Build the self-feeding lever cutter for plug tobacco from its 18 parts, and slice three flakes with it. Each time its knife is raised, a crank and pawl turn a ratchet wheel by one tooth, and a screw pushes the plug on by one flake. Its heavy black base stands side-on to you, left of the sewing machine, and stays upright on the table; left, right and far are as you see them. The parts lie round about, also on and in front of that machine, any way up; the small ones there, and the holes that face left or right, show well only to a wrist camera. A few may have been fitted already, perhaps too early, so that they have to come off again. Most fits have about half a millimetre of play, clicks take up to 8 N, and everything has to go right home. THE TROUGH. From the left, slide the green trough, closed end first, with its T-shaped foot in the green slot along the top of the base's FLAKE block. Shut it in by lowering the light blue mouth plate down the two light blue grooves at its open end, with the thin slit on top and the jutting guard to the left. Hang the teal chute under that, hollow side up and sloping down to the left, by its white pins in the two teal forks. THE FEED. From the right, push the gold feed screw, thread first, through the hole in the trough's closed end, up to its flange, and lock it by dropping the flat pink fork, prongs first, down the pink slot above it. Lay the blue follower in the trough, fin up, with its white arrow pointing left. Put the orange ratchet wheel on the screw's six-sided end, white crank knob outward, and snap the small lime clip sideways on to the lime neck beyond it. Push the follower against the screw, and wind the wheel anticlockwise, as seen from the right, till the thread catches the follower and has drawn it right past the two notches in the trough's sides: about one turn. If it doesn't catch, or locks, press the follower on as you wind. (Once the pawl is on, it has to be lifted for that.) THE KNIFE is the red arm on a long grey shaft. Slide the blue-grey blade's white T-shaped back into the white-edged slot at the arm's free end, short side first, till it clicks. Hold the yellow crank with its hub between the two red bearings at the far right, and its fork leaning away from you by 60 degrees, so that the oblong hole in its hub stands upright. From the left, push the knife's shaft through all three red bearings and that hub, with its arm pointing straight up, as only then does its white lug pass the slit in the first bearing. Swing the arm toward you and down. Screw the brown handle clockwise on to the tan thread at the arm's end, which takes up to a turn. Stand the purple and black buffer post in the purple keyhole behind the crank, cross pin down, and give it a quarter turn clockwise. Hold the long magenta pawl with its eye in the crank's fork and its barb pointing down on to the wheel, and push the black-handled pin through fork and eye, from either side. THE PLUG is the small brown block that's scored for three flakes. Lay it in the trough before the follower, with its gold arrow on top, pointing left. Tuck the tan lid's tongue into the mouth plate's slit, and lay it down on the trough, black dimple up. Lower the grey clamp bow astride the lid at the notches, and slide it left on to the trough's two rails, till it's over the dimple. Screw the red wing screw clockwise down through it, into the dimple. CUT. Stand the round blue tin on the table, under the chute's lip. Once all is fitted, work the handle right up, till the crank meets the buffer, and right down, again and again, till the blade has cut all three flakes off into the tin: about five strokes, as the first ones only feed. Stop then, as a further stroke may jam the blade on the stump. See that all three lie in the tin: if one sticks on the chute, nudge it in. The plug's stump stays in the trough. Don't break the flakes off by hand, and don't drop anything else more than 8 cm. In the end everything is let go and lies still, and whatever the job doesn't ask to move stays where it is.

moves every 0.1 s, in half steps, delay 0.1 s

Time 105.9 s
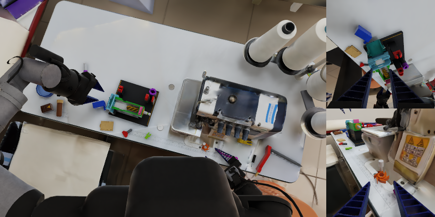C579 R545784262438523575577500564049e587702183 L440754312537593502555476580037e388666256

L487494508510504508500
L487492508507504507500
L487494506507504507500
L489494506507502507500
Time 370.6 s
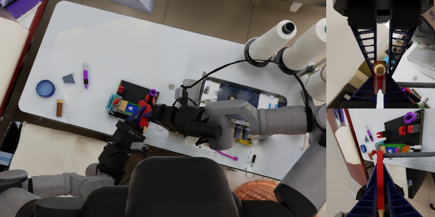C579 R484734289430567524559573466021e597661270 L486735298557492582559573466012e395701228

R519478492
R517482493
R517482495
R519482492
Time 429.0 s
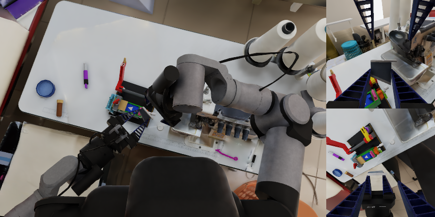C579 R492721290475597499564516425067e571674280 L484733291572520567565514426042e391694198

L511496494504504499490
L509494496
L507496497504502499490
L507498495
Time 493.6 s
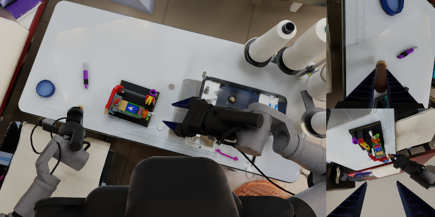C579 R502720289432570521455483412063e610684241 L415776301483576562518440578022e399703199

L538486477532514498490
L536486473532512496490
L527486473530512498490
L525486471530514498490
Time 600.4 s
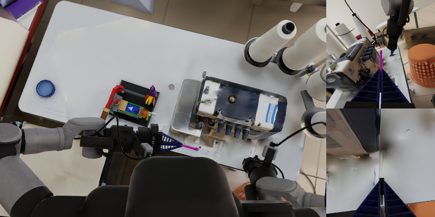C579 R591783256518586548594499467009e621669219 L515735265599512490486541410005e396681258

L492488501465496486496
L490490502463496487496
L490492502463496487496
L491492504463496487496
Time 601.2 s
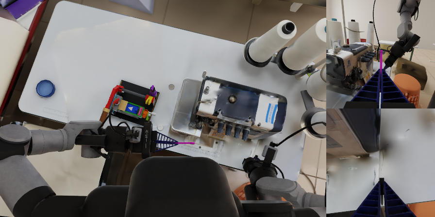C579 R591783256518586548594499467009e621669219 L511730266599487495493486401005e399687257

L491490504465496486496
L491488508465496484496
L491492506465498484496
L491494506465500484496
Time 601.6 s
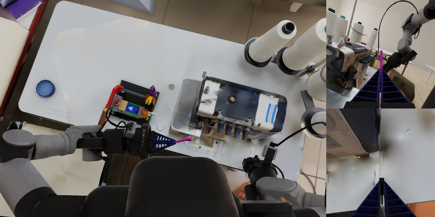C579 R591783256518586548594499467009e621669219 L509728267597476502492461408005e400691255

L489494506465500484496
L489494508465502484496
L489496508465502484496
L491494508465502484496
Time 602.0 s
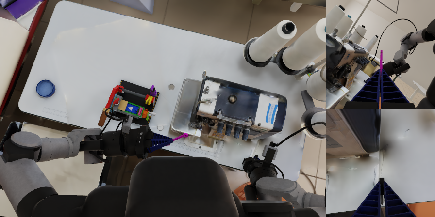C579 R591783256518586548594499467009e621669219 L507726269594467508487442420005e403695253

L491496508465502484496e508526478
L490496510466502482496e510528476
L488494512466502482496
L490494512466504482496
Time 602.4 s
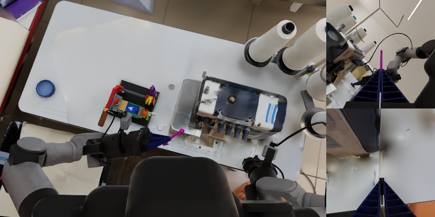C579 R591783256518586548594499467009e621669219 L505725271589458517475424440005e405700250

L490496510466504482496
L492498510466504482496e511526473
L490498510466504480496e511526470
L488496514468502480496
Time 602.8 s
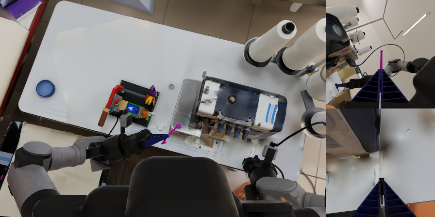C579 R591783256518586548594499467009e621669219 L503724273585452524464416460005e408703247

L488498514468502480496
L490498512468504480496
L490500510468506480496
L490500510470504479496e508522464
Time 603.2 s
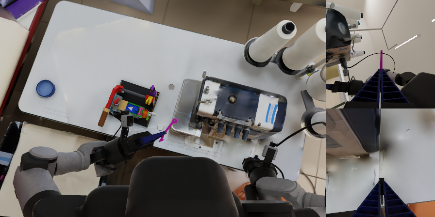C579 R591783256518586548594499467009e621669219 L500724276577447535449415484005e410708243

L495500505481502487496e501518461
L494502509484500489496
L492500512479502486496
L493500507479502486496
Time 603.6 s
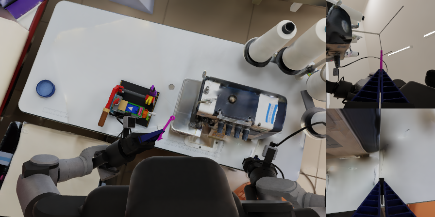C579 R591783256518586548594499467009e621669219 L499724278572445542440420499005e412711238

L493500505481504487496e505512473
L495500505483504487496e504514469
L492502510484500489496
L495500507486502490496
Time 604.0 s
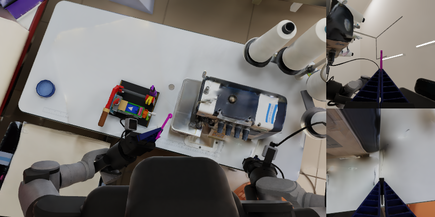C579 R591783256518586548594499467009e621669219 L497724279569445547434426510005e413713234

L495500505488502490496
L497498505488502488496e508510476
L496500503488502490496e507512470
L493502507488500492496
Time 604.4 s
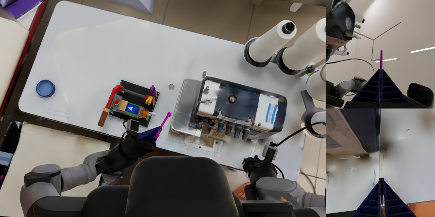C579 R591783256518586548594499467009e621669219 L497724280566445551429432518005e414714231

L495500507488500490496
L499500504493500493496
L498498502493502493496
L495500505490502490496e508508476
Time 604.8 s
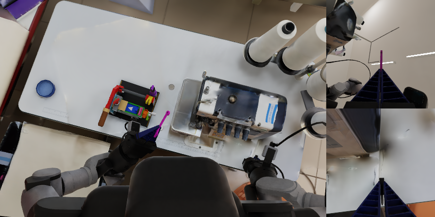C579 R591783256518586548594499467009e621669219 L496725281564445554426437523005e414715228

L495500505490502490496e509510470
L493504507488500492496
L495502507488502490496
L498500502492500491496
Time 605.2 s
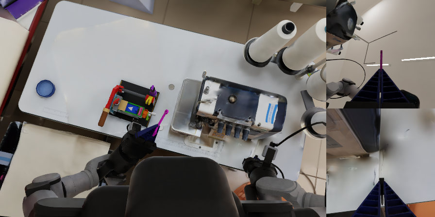C579 R591783256518586548594499467009e621669219 L495725282561445558422445530005e415716225

hold
hold
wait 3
L495502505488504490496
L492504510476506478496
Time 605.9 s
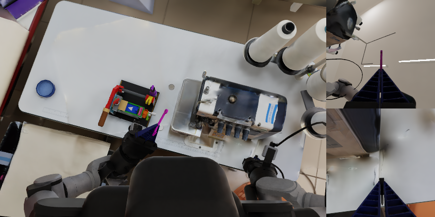C579 R591783256518586548594499467009e621669219 L494725282559445560420450533005e416716224

L492504510471506475496
L492504510471506475496
L492508510473508473496e510506468
L492508510473508473496e511508463
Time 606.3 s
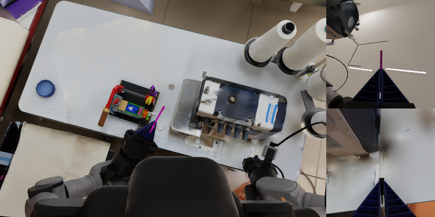C579 R591783256518586548594499467009e621669219 L493726284552448568415475546004e417717221

L486510515473504475496
L488508514473504473496
L492508512473506473496
L494508509474508472496
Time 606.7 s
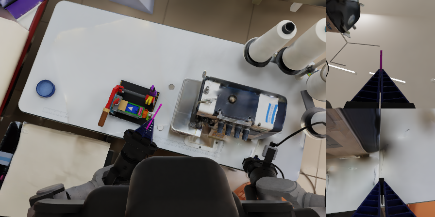C579 R591783256518586548594499467009e621669219 L490728287545452576414499550004e419718217

L492510510474508472496e505502471
L492510510474506472496e506502466
L486510513474504472496
L490510514476506470496
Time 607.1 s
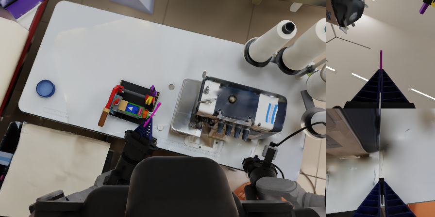C579 R591783256518586548594499467009e621669219 L488731290539459583420530552004e419718212

L492510512476506470496
L494510509476506470496e500498478
L492510510476506470496e498498476
L488512512476506470496
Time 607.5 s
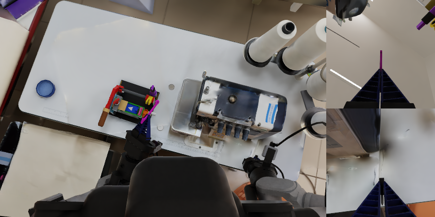C579 R591783256518586548594499467009e621669219 L486734292534466588432556548004e419717210

L490510512476506470496
L492512510476506470496
L494512509478506469496
L494512509478506469496
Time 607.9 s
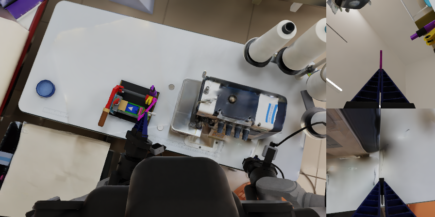C579 R591783256518586548594499467009e621669219 L484736294531474592449577539004e417717208

L494510509478506469496
L493510507478506469496
L493512507478504468496
L493512507478504468496e494494487
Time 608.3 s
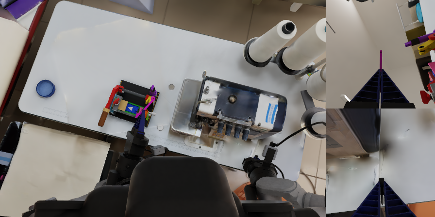C579 R591783256518586548594499467009e621669219 L482739296529483594470592526004e415716207

L495512507478504468496
L491512508478502469496
R490492500498492502491 L495506507483502477496
R480484502497484507491 L497504505488502482496
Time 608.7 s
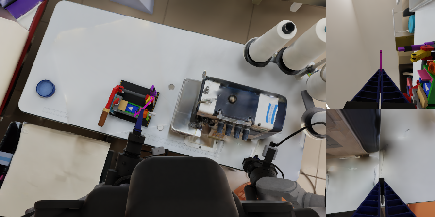C579 R591782256517586548595499469009e621668219 L481742297528491596491599512004e414715205

R474482501496482509491 L496504503489500484496
R474482501495482507491 L496504503489500484496
R482490499497490505491 L498502502494502489496
R482488501499490506491 L498502502494500491496
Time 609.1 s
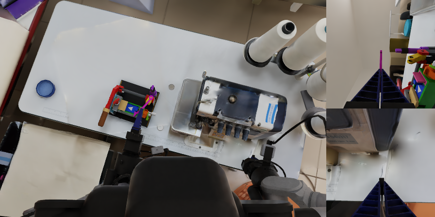C579 R586779257507588548598503479009e622662220 L480743298528495596502600505004e413714205

R476486500498486509491 L498504502492500487496
R474482501497482507491 L499504504491500483496
R473482499497482507491 L499504504491500483496
R481488497497490507491 L498502502494500491496
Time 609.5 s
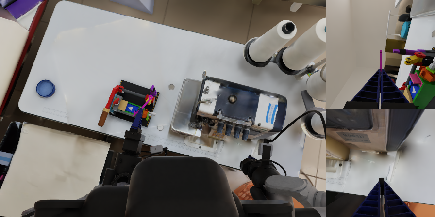C579 R582776257497589546599508491009e622658221 L480744298527498596513599498004e412714204

R482488499497490507491 L498502500492500491496
R478484500497486507491 L498504500490500488496
R474482501497484507491 L498502502491500483496
R473482499498482509491 L498504502491500483496
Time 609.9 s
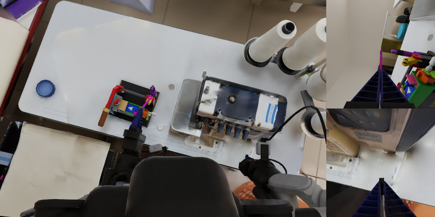C579 R578773257490589544599512499009e623654222 L480745298527502596521597492004e411713204

R480486500497488507491 L500502502494500489496
R482486501497488505491 L500502500494500491496
R474482503498486509491 L498504500492500487496
R474480503498486509491 L498504500491500485496
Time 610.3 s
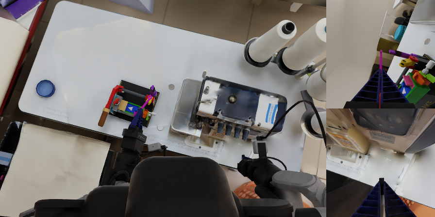C579 R573770257481589540598517509009e623649223 L480746298527505596530594486004e411713203

R476480502498486509491 L500502502491498485496
R478484502499486508491 L500502500492498487496e502498489
R480484504499488506491 L500500500494500489496
R477482506499488506491 L498502500494500487496
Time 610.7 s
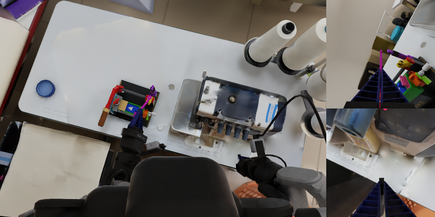C579 R569766257473589537596522518009e622645224 L480747298526509596539590481004e410712202

R473480509498488509491 L500502502494498487496
R475482509498488511491 L500504500492498487496
R478480510500488510491 L502502500492498487496
R485486507499492506491 L500500500494500491496
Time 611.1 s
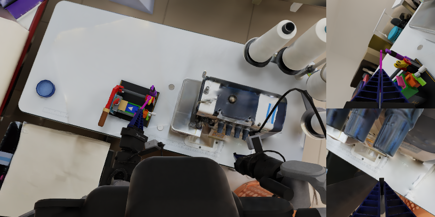C579 R564763258464587533592528526009e622643224 L479748298526512596547585477004e410712202

R483488507499494506491 L500500500497500493496
R479484508501494508491 L498502500496500491496
R478482510501492508491 L500502500494498491496
R476482511501492508491 L500502500494498491496
